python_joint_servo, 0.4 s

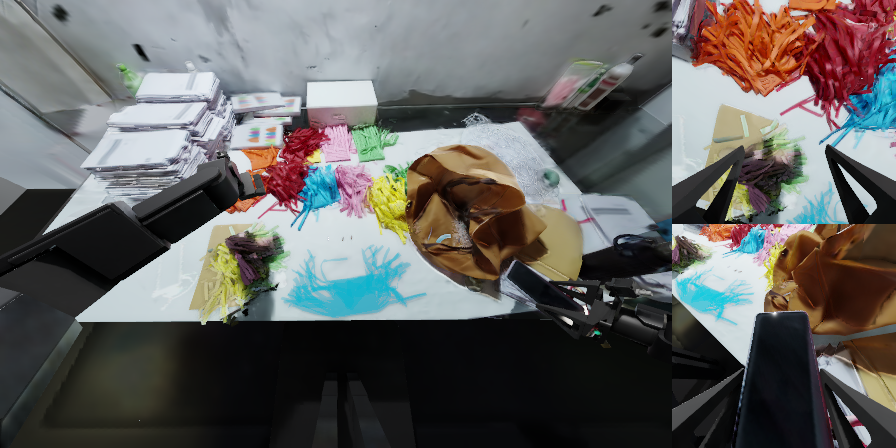R joints 40 89 32 -82 -51 21 -42, 291 -497 151, 57 53 -63, 63 -77 -6, 84. L joints 38 -42 -56 93 62 63 -62, 581 317 164, 31 13 -94, 38 -92 0, 98. Torso joints 23. Base. Camera 218 27 641, 49 0 -87, 0 -100 0
right.servo_j([0.694, 1.558, 0.564, -1.435, -0.887, 0.361, -0.725])
right.gripper.move(0.084)
left.servo_j([0.667, -0.734, -0.986, 1.617, 1.078, 1.095, -1.073])
left.gripper.move(0.098)
torso.move(0.023)
base.move(0.000, 0.000, 0.000)

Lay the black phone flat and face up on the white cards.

right.servo_j([0.339, 1.334, 0.498, -0.901, -0.339, 0.834, -0.939])
right.gripper.move(0.043)
left.gripper.move(0.100)
base.move(0.000, 0.000, -0.001)
